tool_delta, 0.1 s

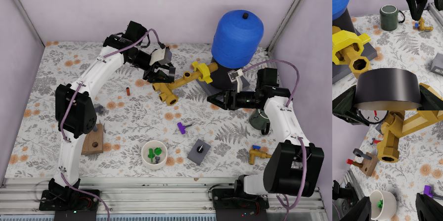R 193 731 464, -87 41 28, 50 70 51, 42. L 44 719 558, 87 47 -12, -15 1 -99, 54. Camera 956, 3 87 49, 100 -4 0

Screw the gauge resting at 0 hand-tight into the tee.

R470519475491478483501 L500500500500500500459
